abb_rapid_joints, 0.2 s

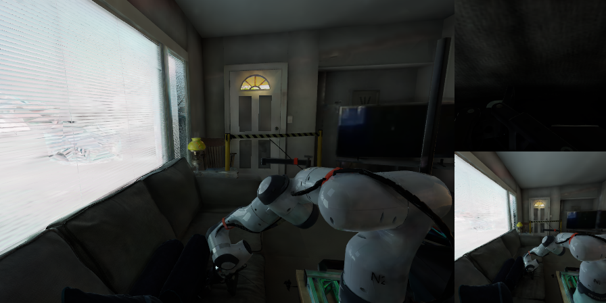R joints -70 100 38 -65 63 175 -144, 536 -430 172, 68 -2 -73, 1 100 -1, 88. Camera 235 463 991, 16 -97 -16, -99 -16 -3
MoveAbsJ [-70.0,100.4,37.9,-65.3,63.2,174.7,-144.1], vmax, fine, tool0;
g_MoveTo 88.2;

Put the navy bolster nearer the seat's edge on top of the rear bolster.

MoveAbsJ [-66.1,96.0,36.8,-66.7,63.9,172.8,-139.6], vmax, fine, tool0;
